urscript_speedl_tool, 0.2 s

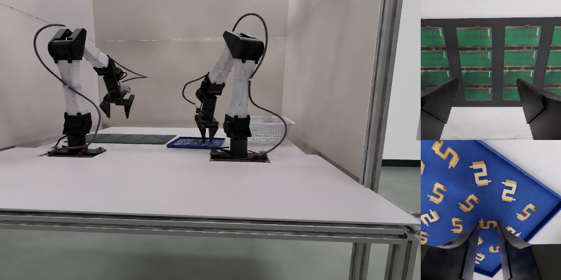R -16 204 1117, -14 91 38, 93 0 36, 27. L -462 107 1264, 5 86 51, 99 0 -10, 94. Camera 226, 0 18 98, 100 0 0

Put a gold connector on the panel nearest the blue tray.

speedl(in_tool([0.011, -0.005, -0.033, 0.00, 0.00, 0.00]), a=5) # right
rq_move(201) # right
speedl(in_tool([0.000, 0.000, 0.000, 0.00, 0.00, 0.00]), a=5) # left
rq_move(0) # left
